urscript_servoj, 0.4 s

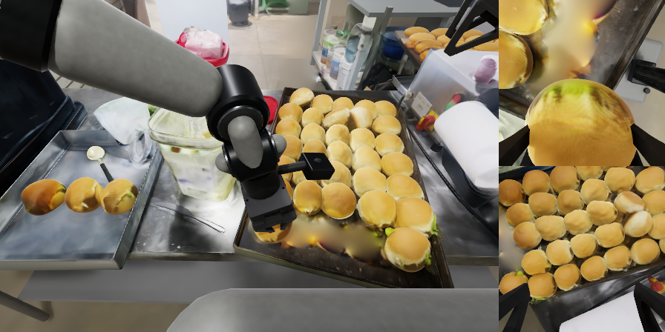R joints -68 70 -33 -102 19 52 -87, 523 -293 348, 21 36 -91, 87 -50 0, 89. L joints -107 40 -106 -123 81 40 -9, 314 21 122, 4 -24 -97, -98 -21 2, 65. Torso joints 709. Base. Camera 65 61 500, 70 0 -71, 0 -100 0
servoj([-1.1953, 1.2249, -0.5710, -1.7761, 0.3296, 0.9139, -1.5151]) # right
rq_move(2) # right
servoj([-1.8700, 0.6897, -1.8445, -2.1419, 1.4127, 0.6945, -0.1595]) # left
rq_move(72) # left
set_torso([0.709])
set_base([0.000, 0.000, 0.0000])

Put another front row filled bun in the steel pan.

servoj([-1.9034, 0.8950, -1.9115, -2.1892, 1.2349, 0.6733, -0.2936]) # left
rq_move(79) # left
set_base([0.000, 0.000, -0.0001])
